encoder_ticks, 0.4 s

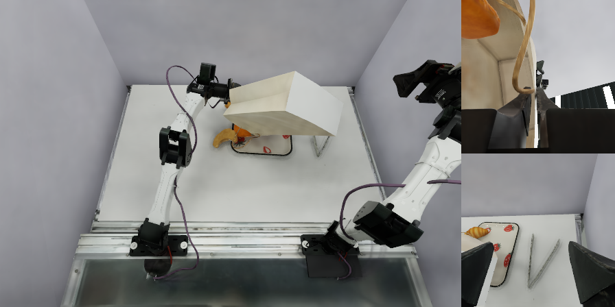R joints -41 79 107 -38 -46 1, 342 -435 481, 99 10 -13, 8 -99 -14, 87. L joints -16 157 153 -32 74 -115, 524 -25 228, -5 -99 -16, 86 -12 50, 3. Camera -168 64 963, 50 -1 -87, -1 -100 1
1584,2946,3267,1616,1528,2058,87,1864,3829,3790,1685,2888,742,3

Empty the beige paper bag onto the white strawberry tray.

1584,2946,3267,1616,1528,2058,87,1869,3853,3807,1649,2905,744,0
